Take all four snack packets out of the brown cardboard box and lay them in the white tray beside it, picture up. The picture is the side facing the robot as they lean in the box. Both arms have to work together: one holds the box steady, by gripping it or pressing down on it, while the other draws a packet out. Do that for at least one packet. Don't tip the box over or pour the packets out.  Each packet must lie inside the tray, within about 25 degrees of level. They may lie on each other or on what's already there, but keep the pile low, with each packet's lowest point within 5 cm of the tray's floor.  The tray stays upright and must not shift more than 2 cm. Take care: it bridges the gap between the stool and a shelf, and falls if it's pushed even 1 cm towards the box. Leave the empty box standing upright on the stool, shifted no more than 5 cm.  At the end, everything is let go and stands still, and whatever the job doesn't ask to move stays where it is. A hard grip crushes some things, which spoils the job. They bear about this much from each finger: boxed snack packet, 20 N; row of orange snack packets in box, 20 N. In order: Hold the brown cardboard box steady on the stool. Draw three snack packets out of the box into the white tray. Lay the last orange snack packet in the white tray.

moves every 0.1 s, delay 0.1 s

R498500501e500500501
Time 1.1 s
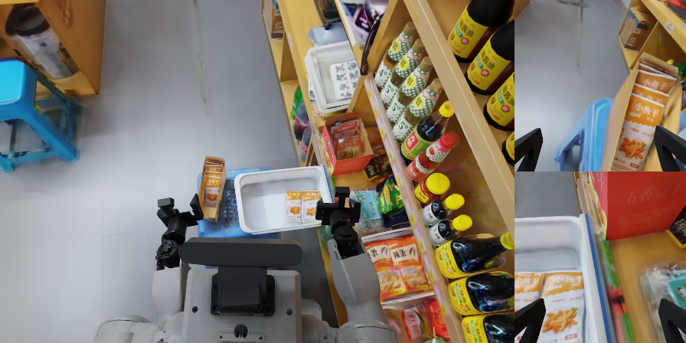C565 R560795354505560580600498495089e578786207 L435794356503535594596472508090e454786199

R490501502500497501500e500501503
R482501506501494502500e500502507
R472500509501491502500e499504511
R465500512501490502500e498505515
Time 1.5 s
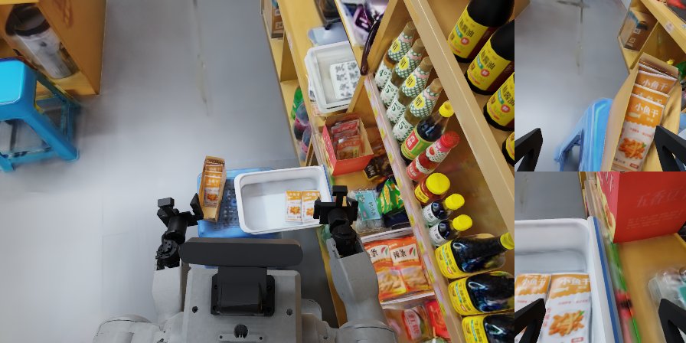C565 R555795356500559581600500501089e578787209 L435794356503535594596472508090e454786199

R458498514502488503500e498506519
R453498515502485504500e497506522
R448497514502484503500e497506524
R444496513502483503500e497506527
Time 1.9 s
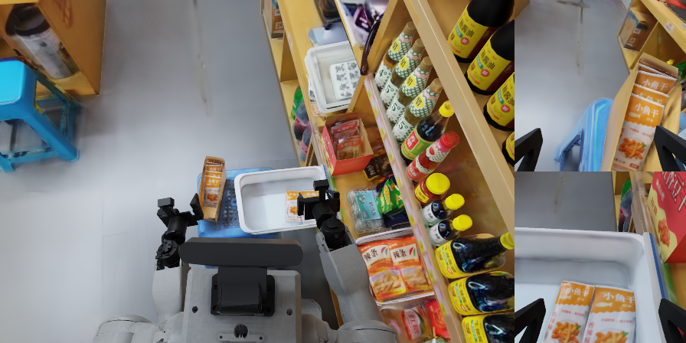C565 R537795362482557580598504520089e577789217 L435794356503535594596472508090e454786199

R438495511502481503500e497506530
R438495509502480502500e497505531
R437494506502479502500e497505533
R437494502502478501500e497504533
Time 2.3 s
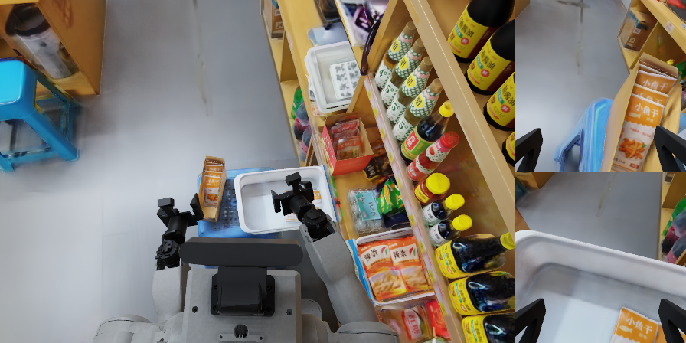C565 R511793365457554573588507546089e576791229 L435794356503535594596472508090e454786199

R438495498502478500500e497502534
R440496494502478500500e497501534
R442498491501478499500e497500534
R447500488501478498500e497499534
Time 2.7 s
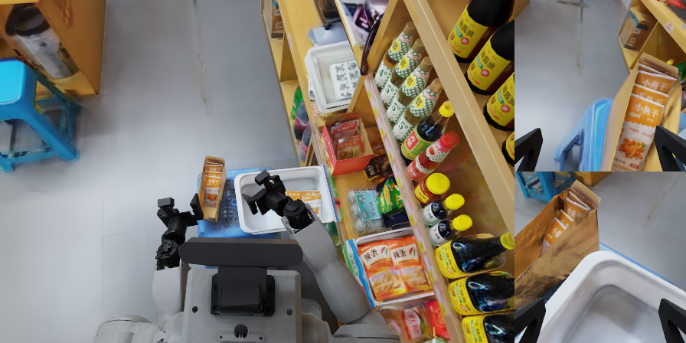C565 R486792363436552557569506572089e574792242 L435794356503535594596472508090e454786199

R452501486500478497500e497498534
R458502484500480496500e497497532
R463503484500481496500e498496531
R467505482500482496500e498496529
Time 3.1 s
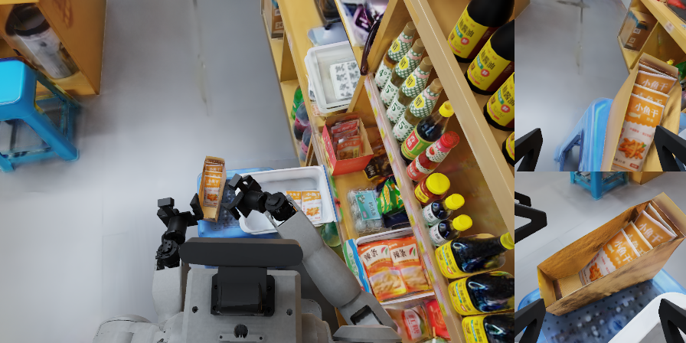C565 R468793356425555536546505589089e573791254 L435794356503535594596472508090e454786199

R473507484500484495500e498495526
R479507485499485494500e498495524
R483506485499487495500e499495522
R487505488500489496500e500495518
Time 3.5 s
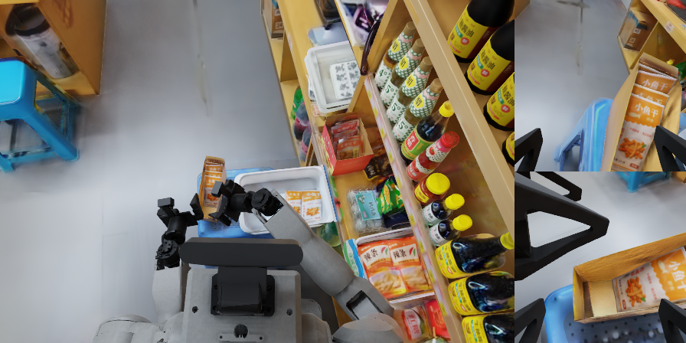C565 R458795350422560518526503597089e573790263 L435794356503535594596472508090e454786199

R491506489499491496500e500496514
R494506492499494497500e500497510
R497504495500496498500e500498506
R499503495e501499502
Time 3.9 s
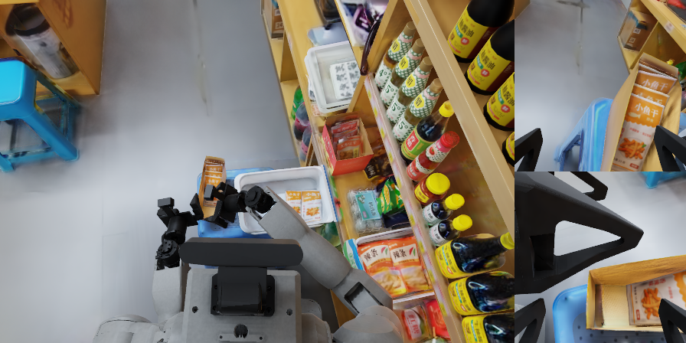C565 R455797347423563512518503598089e573788268 L435794356503535594596472508090e454786199

R500503497
R500503497
R500503497
R500503496
R500502498
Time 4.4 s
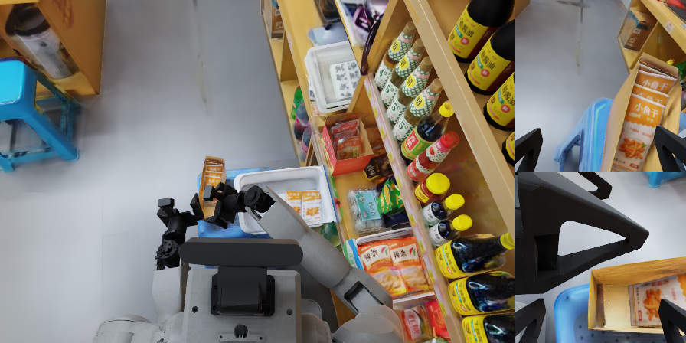C565 R455797347423563511517503599089e573788268 L435794356503535594596472508090e454786199

R500501498
hold
hold
R500501500500500500460 L501497501499504502460
R500500500500500500460 L502495502498508504460
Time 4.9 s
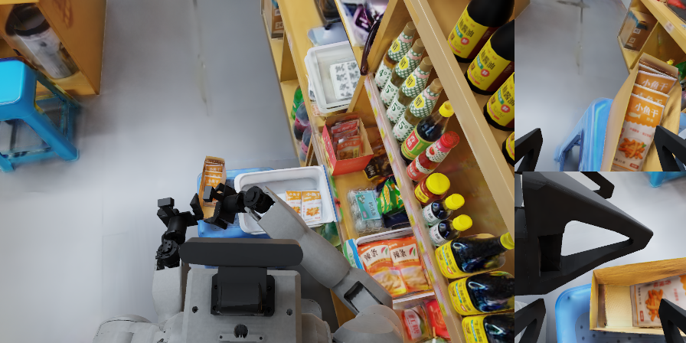C565 R455797347424563511516503599075e573788268 L436794356504536593596472507076e451786199

R500500500500500500460 L502491504497514507471e441507505
R500500500500500500473 L502487506497517509492e429507509
R500500500500500500489 L503486507496520510500e422505514
L504485507496522512500e420503520
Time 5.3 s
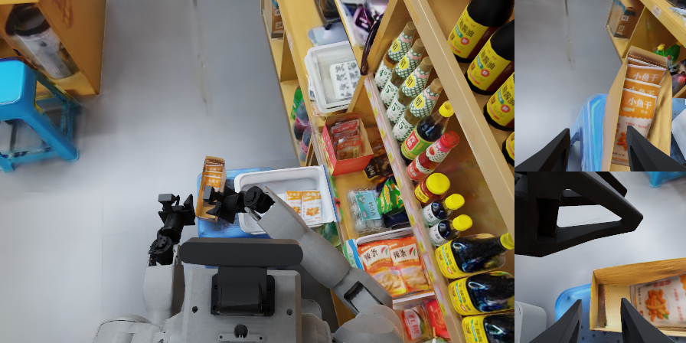C565 R455797347424563511516503599027e573788268 L437791357516540590598480491046e436788201

L504484508496523512500e419499525
L504484507495523512500e417495529
L504485508495524512500e415491535
L504485509494524513500e413486540
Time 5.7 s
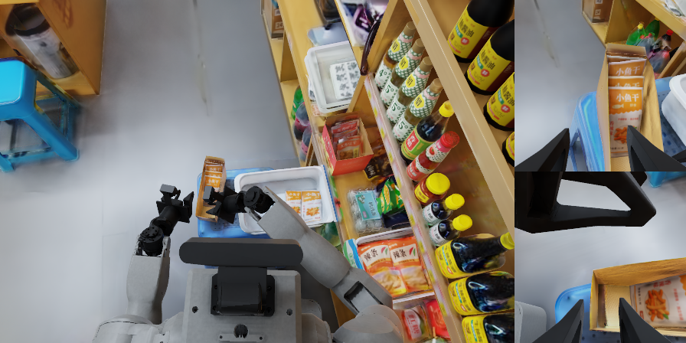C565 R455797347424563511516503599027e573788268 L439787359531546583595489470046e415788209

L504487510494525513500e412481546
L505488511493526513500e411475552
L504491512492526513500e410469558
L504491514491527514500e411462565
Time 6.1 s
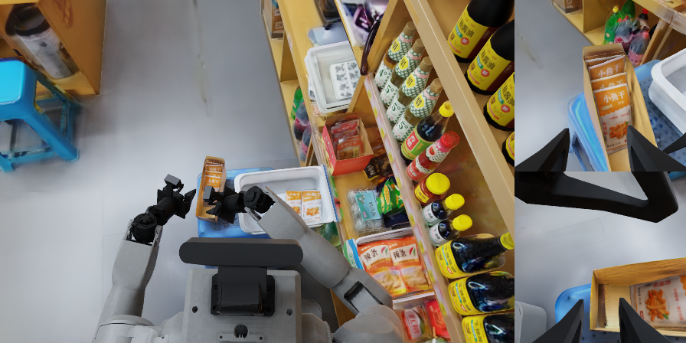C565 R455797347424563511516503599027e573788268 L442784361544554572587496451046e394784220

L504492515491528514500e412456571
L503493517490528515500e415449577
R496506499500500499500 L502494519489529515500e420443583
R493512498499499498500 L501495521489529515500e426438587
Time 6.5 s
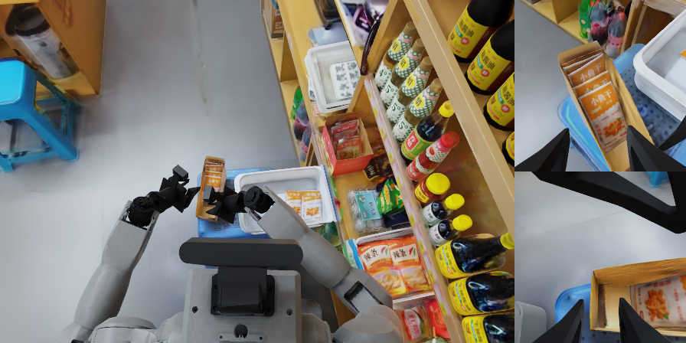C565 R455798346424564511516503599027e572788268 L446784364554563557573499432046e377776235

R489520497499498496500 L500495523488529516500e434435590
R485521498500498496500 L498496524488529516500e444434592
R486519499500499496500e485503502 L498497525487530516500e454433594
R487517500500499496500e485503501 L498497526486531517500e462433597
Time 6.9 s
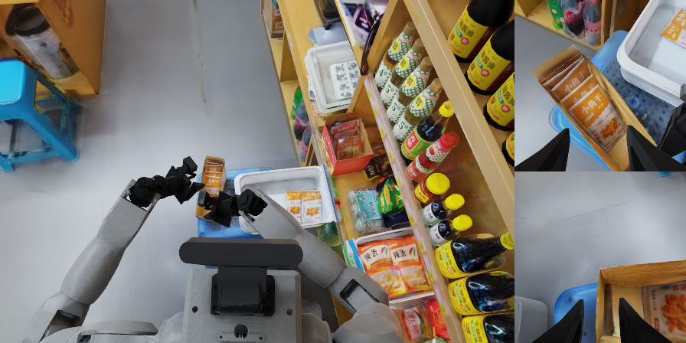C565 R450807345428568508514503599027e569789269 L450784367558571540558499418046e366766252

R491515499499499497500 L497497528485533518500e470433601
R493513499499500498500 L496497530485535519500e479432604
R496511501500500498500 L495497532484537520500e487433608
R497510502500500497500 L495496534482539522500e495433612
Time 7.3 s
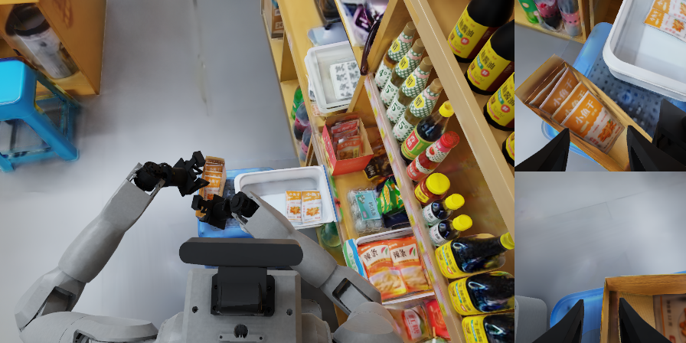C565 R447812344430571507513504599027e566789270 L454784369560576526544496410046e363760266

R499506502 L491496532484534520500e497438600
R498502502 L491495532484535521500e503439600
R499504501 L489494532484535521500e508441598
R499505501 L488493532485534521500e511443594
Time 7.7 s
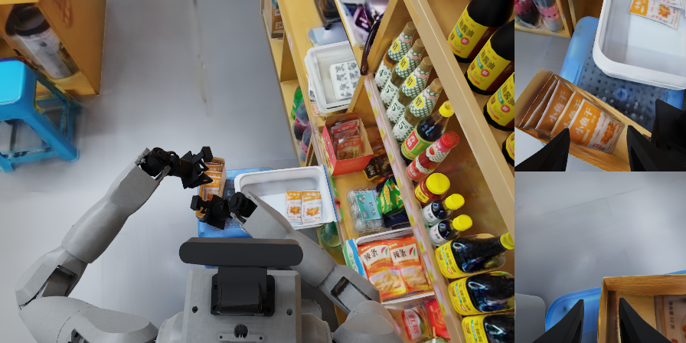C565 R447813344431572506513503599027e565789270 L457785372558581511529493404046e363754278

R500505501 L487492530486530519500e511447583
R501504501 L487491529487528519500e514450579
R501504501e495502496 L488491528488527518500e516451575
R501503501e494502495 L490491527488526517500e518454571
